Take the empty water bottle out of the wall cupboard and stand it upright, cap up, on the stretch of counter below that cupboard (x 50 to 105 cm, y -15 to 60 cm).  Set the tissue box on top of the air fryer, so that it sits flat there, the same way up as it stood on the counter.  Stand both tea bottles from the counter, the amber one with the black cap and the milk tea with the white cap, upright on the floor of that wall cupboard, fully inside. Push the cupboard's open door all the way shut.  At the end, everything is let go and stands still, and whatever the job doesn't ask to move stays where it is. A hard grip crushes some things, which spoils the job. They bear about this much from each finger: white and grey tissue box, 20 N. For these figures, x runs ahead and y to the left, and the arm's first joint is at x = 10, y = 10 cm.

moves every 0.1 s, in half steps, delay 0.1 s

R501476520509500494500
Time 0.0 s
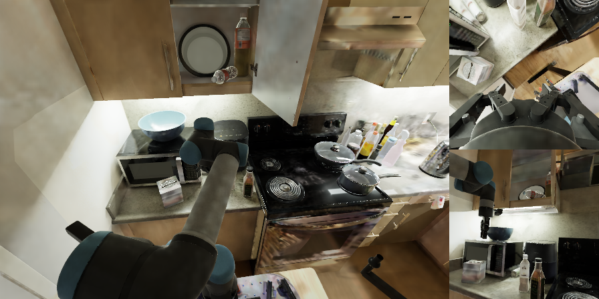C535 R478658404498600500585502448085

R501452540521500488500
R504426561531500480500
R505420567535500478500
R504414571536500476500
R503414573536500476500
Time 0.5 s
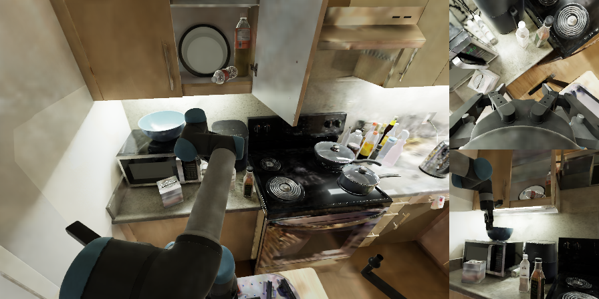C535 R479645415510598519585501448085

R503414573535502478500
R503414573535502478500
R502414570535500478500
R501414572536500476500
R503414573536500476500
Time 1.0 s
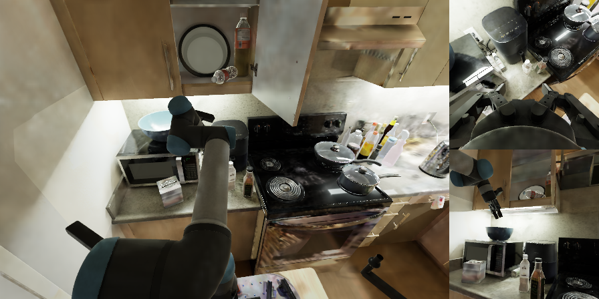C535 R480625432527585546585501448085

R503414573538500477500
R504414571535500478500
R502414570535500478500
R501414572535500478500
R501414572536500476500
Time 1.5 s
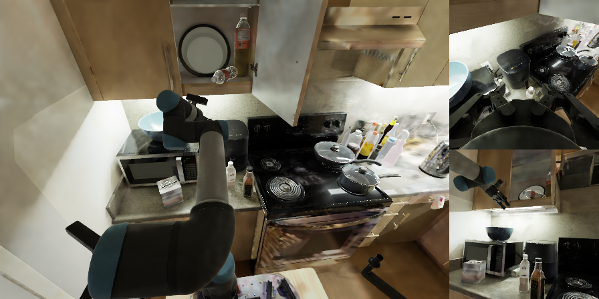C535 R481605448541562567585501448085

R501412572536500476500
R502412570536500476500
R502414570535500478500
R502414570535500478500
R501414572535502478500
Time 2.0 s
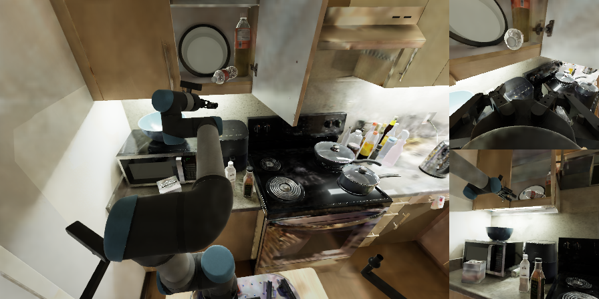C535 R481584464549532581585501448085

R501414572536502476500
R500422566532500478500
R500430559528500481500
R502462536515500489500
R500488517506500495500
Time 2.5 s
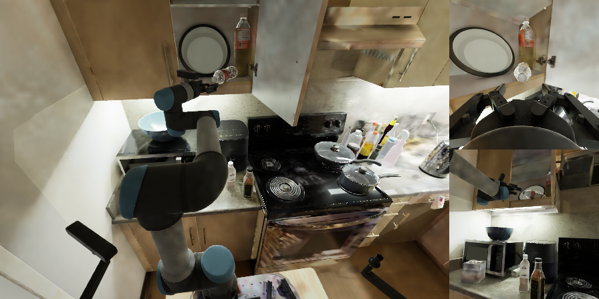C535 R481565478552502585585500448085

R500506503
hold
R502504501
R502504501
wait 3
R504502508500500500465
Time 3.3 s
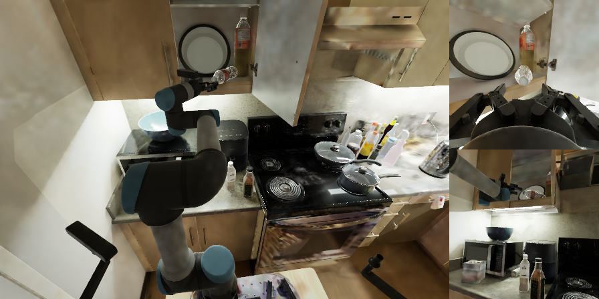C535 R482565479552500585585500448085

R510500517500500500465
R514500522500500500467
R514500522500502500481
R513502524500502500486
R513500524500500500490
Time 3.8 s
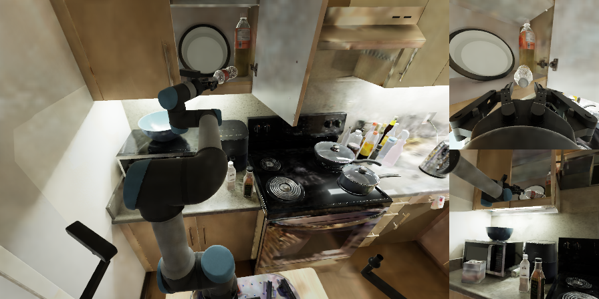C535 R484565483553500585585500447049

R513500524500500500491
R513498524
R512498521
R512498518
R505500511500500500460
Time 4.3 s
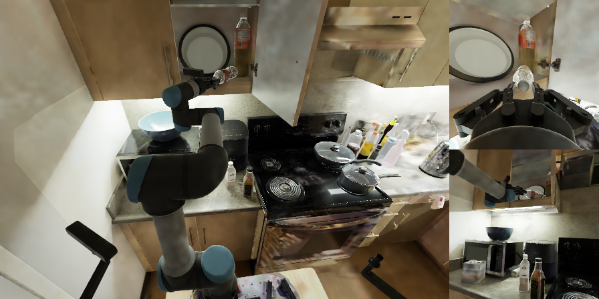C535 R487565488553500585585500447040

R501498506500500500460
R499498502500500500461
R500498503500500500473
R503468482499500504473
R504440463496502509473
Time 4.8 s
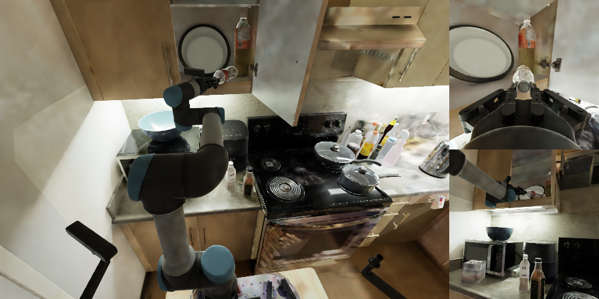C535 R487565488553501585585500447027

R505422433490506522490
R504428417485510531490
R505430406483512539490
R502430406483510539490
R502430406483510539490
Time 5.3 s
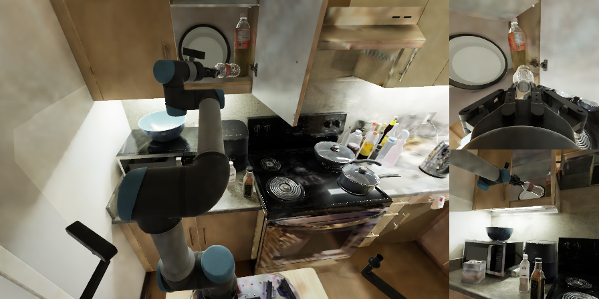C535 R488550472556524579580512441027

R502430406484510537490
R503430405484512537490
R503430405484512537490
R503436412485510536490
R503442422487508532490
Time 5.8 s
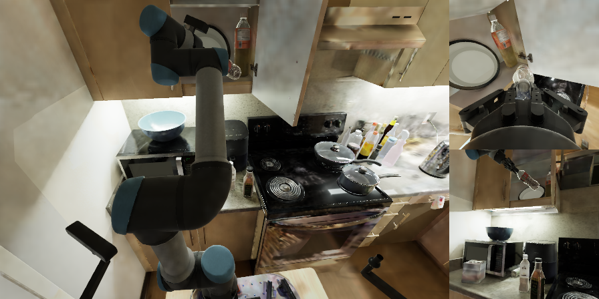C535 R489537453552549570570523433027

R502468455492506519490
R501486481497504508490
hold
hold
hold
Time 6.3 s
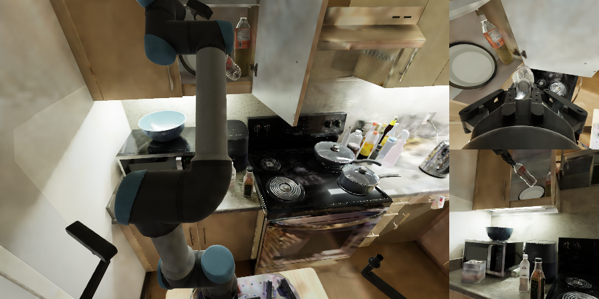C535 R489531445548558566565527429027

hold
R498508506499498502490
R492534519495498504490
R484574537490496508490
R473616552484496513490
R465656561479494517490
R459690559474494521490
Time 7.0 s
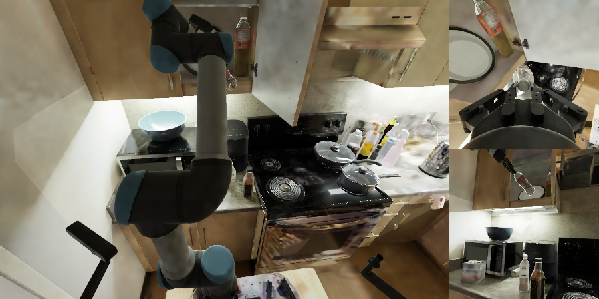C535 R486546453543565563565526429027

R455722554470494523490
R448746539466496525490
R446762518463498525490
R443772494462500527490
R443774470462502527490
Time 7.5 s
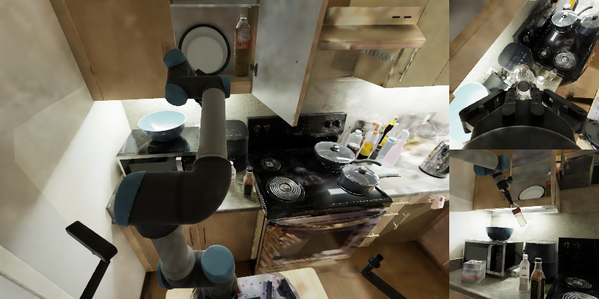C535 R475600462527586544563519425027

R444766447462504527490
R447752426463506525490
R450730411466506525490
R454704402468506522490
R460670404472506519490
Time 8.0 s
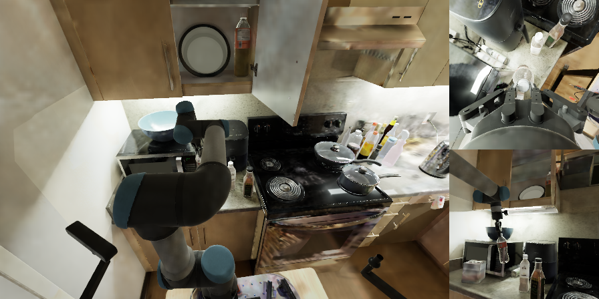C535 R463658448509598516558508419027

R467636411475506514490
R476598430483506510490
R486558454489504505490
R492524480
R496504495
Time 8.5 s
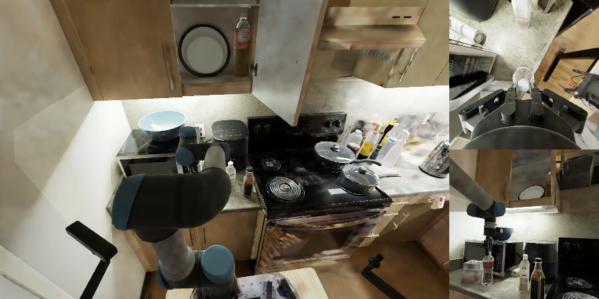C535 R457683432501600500554500416027

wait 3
R500508500
R500518500
R500520500
R500518500
R500510500500500500540
